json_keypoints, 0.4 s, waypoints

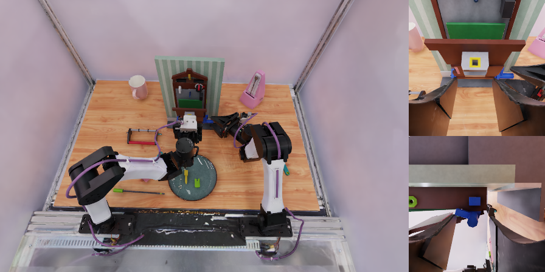R 444 -103 88, 71 70 1, -1 2 -100, 50. L 361 3 189, 100 -1 -2, -1 -100 0, 54. Camera -120 -49 917, 50 -1 -86, 1 -100 2
{"right": {"points": [358.3, -187.3, 87.1, 444.0, -103.6, 123.0, 443.1, -102.2, 52.6]}, "left": {"points": [241.4, 4.3, 191.1, 360.8, -34.5, 188.6, 361.9, 39.5, 188.9]}}

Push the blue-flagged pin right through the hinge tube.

{"right": {"points": [354.9, -183.6, 87.0, 440.7, -100.1, 123.3, 440.4, -99.1, 52.3]}, "left": {"points": [241.4, 4.3, 191.1, 360.8, -34.5, 188.6, 361.9, 39.6, 188.9]}}
